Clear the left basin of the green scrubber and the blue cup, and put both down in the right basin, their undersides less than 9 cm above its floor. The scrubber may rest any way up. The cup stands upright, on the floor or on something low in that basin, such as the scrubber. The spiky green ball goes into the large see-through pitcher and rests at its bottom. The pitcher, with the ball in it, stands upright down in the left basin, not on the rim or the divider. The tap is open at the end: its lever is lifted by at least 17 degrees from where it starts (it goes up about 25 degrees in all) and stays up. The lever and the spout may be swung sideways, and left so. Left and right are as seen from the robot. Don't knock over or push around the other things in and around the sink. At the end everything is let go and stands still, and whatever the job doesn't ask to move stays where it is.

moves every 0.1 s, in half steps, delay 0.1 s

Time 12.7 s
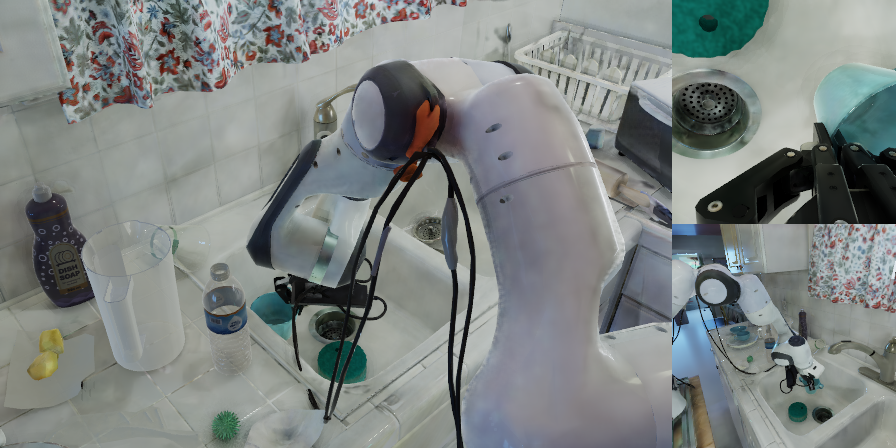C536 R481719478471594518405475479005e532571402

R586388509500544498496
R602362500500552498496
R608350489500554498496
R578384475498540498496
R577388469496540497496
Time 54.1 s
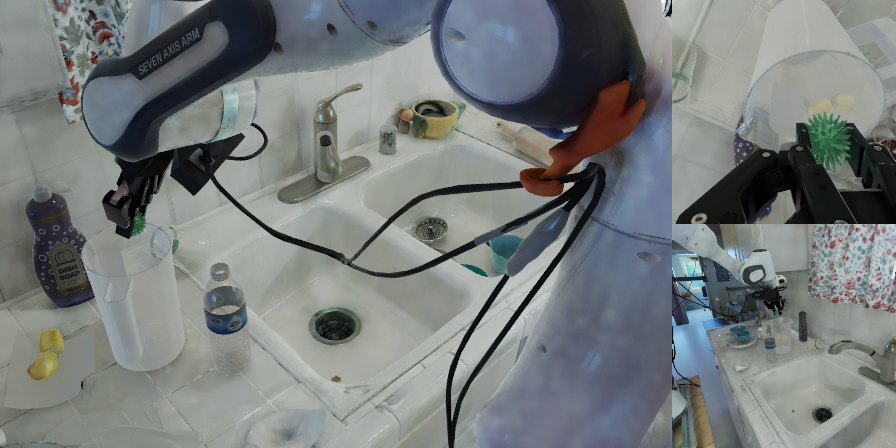C536 R428630427466594509474500403030e538530353

R503500496
R505500497
R505500497
R503498496
R503498496
R502498498
R504498499
R504498499
R504498499
R494526501
R487548504
R481564505
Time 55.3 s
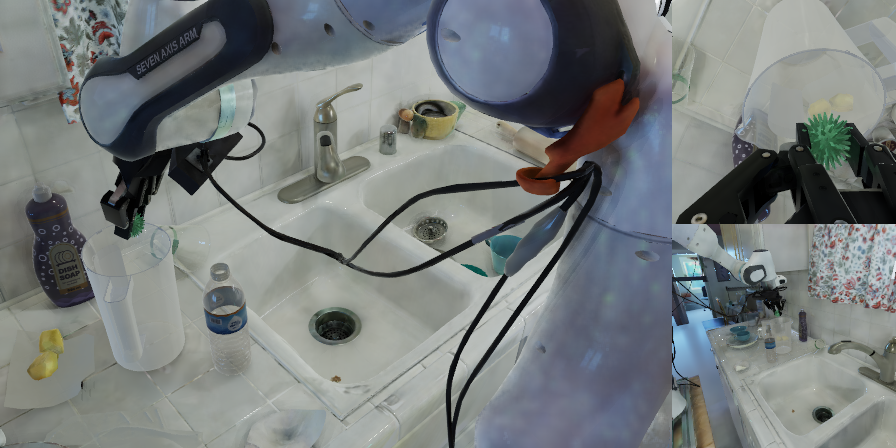C536 R428631427468594508475499403030e537530354

R480556509
R476554510
R476546512
R476540512
R476536512503500505490
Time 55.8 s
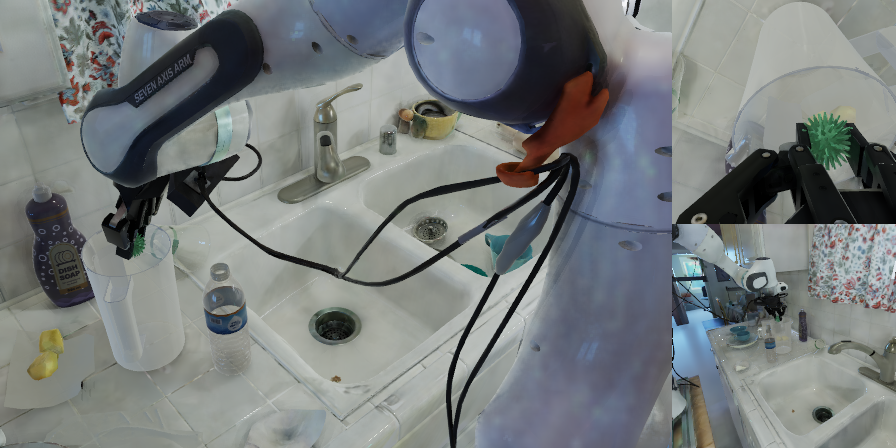C536 R426640427469595507475499403030e534532358

R477530512503500505490
R477526512503500505490
R477524514503502505490
R477524514503502505490
R477524514503502505490
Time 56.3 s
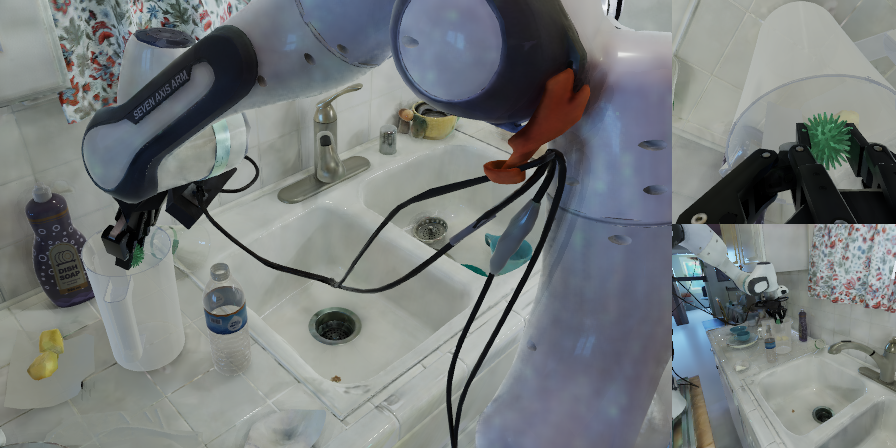C536 R425644427469595507475499403030e532534360

R477520512503502505516
R479514513503500505516
R482508511503500505516
R484506511503500505509
R484504511503500505500
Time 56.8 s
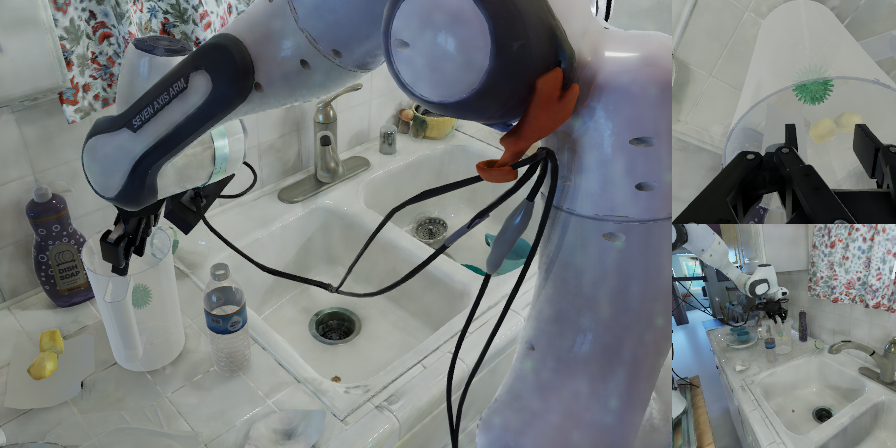C536 R425646427469595507475499403046e531535361

R484506509
R486506508
R491506506
R495504503
hold
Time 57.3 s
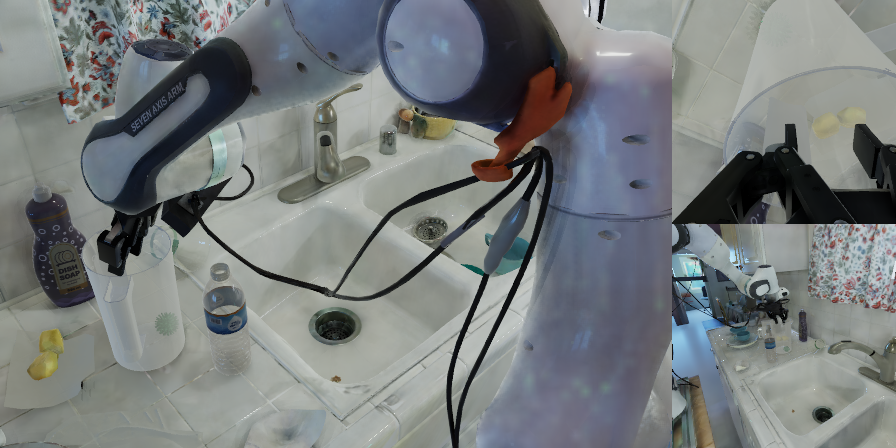C536 R423647429467594508475500403046e531535362

hold
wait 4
R518462499500502500500
R536424500500504500500
R544422504496520497500
R549434501491534494500
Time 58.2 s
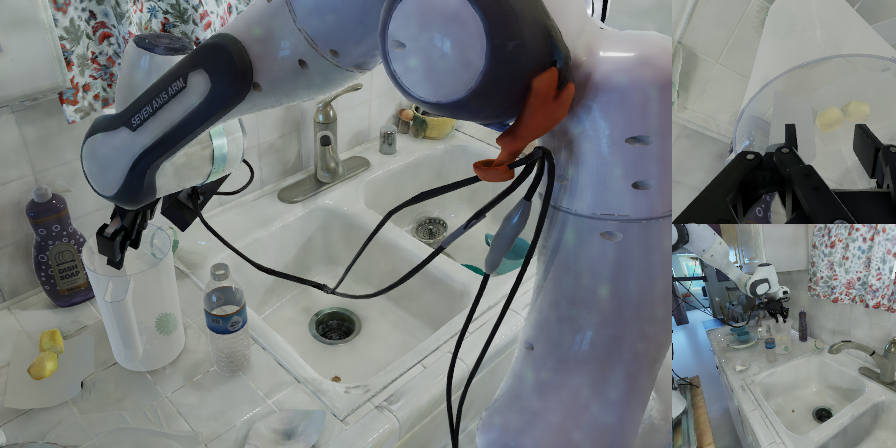C536 R424641431466594511473501404046e532534361

R549458501487546492500
R548480503488550490500
R546492506488552490500
R543494508488552490500
R541492509488550490500
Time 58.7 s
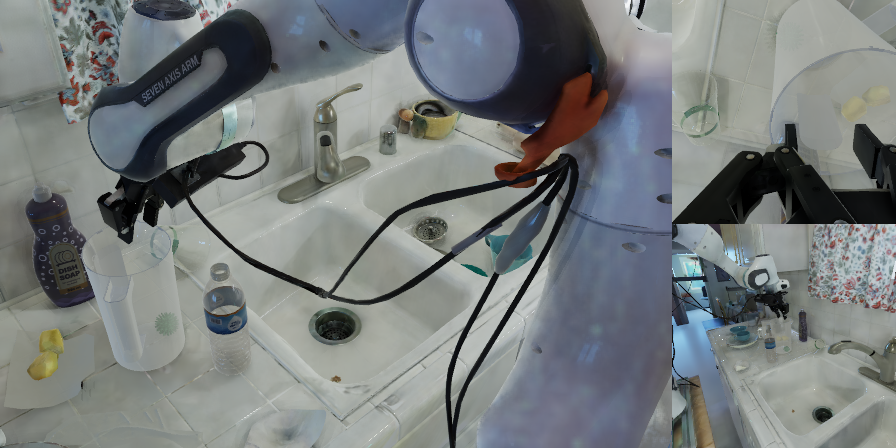C536 R430636434473595514445497417046e535532357

R537488509488544490500
R531488506489538492500
R524490500493526493500
R523490498493524493500
R525492498493524493500
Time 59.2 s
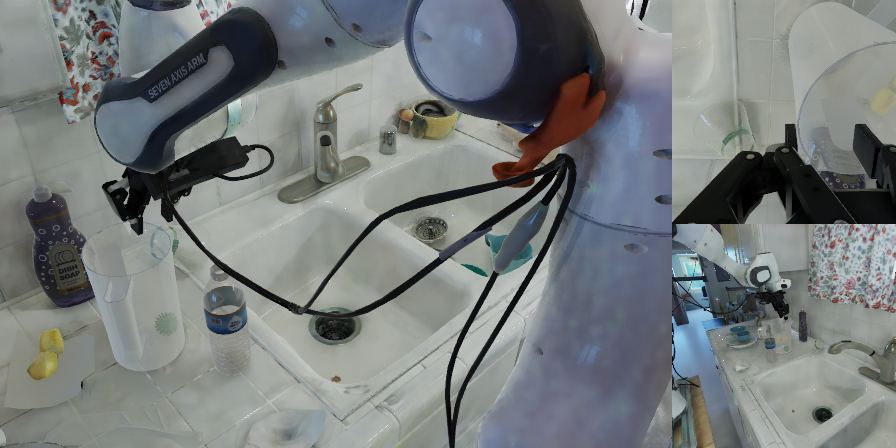C536 R434635437479596516428495431046e535532357

R526490501491528492500
R526490503491526492500
R521492498493520493500
R515494495495512495500
R512496492497506495500
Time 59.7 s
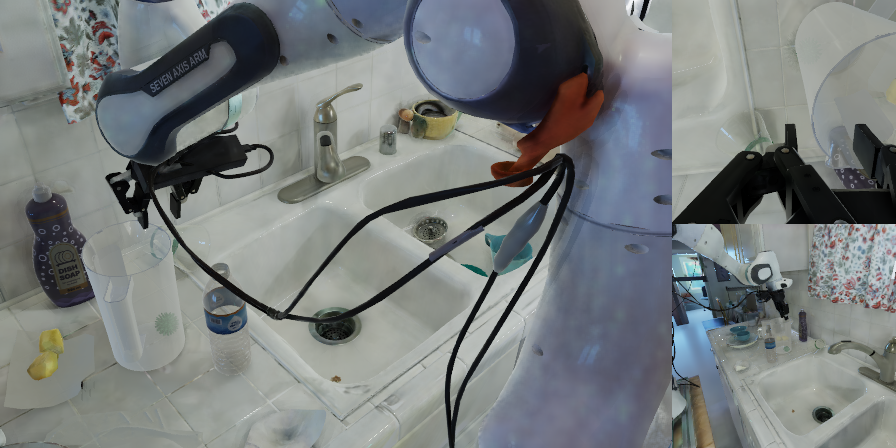C536 R436634438482597516419495441046e535532357

R512498490497504495500
R512498490497502495500
R512498490497502495500
R510496492
R507494495
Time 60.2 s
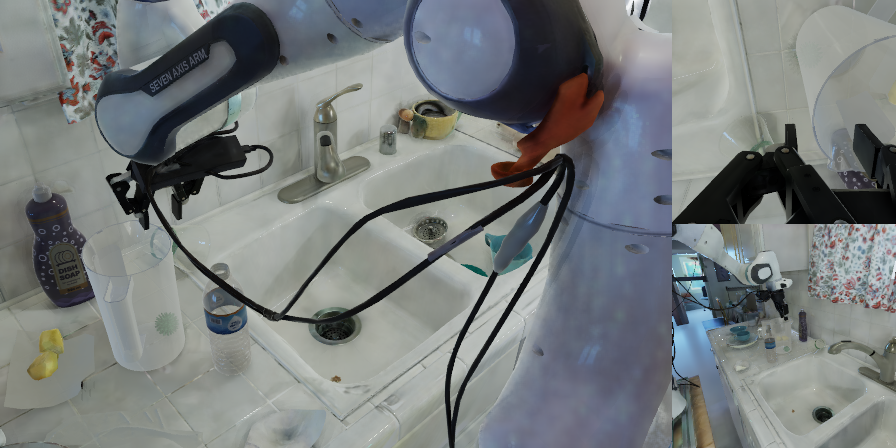C536 R437635437484598515419495442046e535532357

R505494497
R502498498
hold
hold
hold
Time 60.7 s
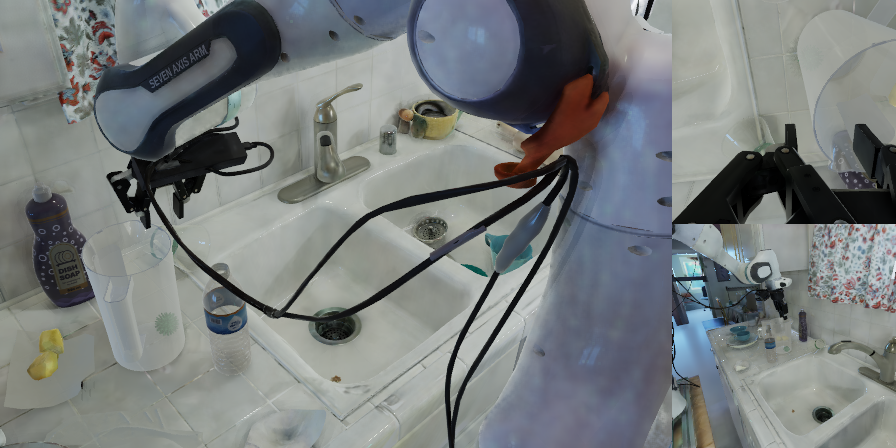C536 R437634437485598515419496442046e535532357

R500522500
R500538502
R498550502
R493548503
R489544506
R489540506
R488534508
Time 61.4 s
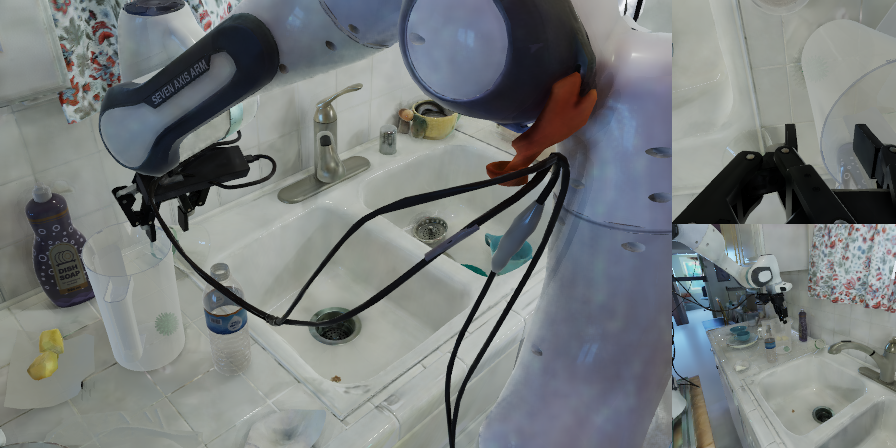C536 R438640436487598513418497442046e534532358

R489532506
R489530506
R489530506
R491530506
R491524506
